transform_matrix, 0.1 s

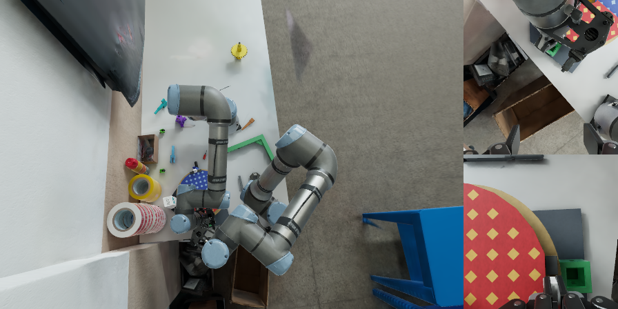R 324 162 128, -27 -1 -96, 16 99 -5, 9. L 296 299 391, 0 -1 -100, -87 -50 1, 66. Camera 219 244 1429, -11 -24 -96, -91 42 0
right matrix: -0.950 0.157 -0.270 0.324 0.165 0.986 -0.008 0.162 0.265 -0.052 -0.963 0.128; gripper: 0.009
left matrix: 0.500 -0.866 -0.003 0.296 -0.866 -0.500 -0.006 0.299 0.003 0.006 -1.000 0.391; gripper: 0.066

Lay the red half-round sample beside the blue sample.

right matrix: -0.951 0.151 -0.270 0.323 0.161 0.987 -0.015 0.161 0.264 -0.057 -0.963 0.121; gripper: 0.000
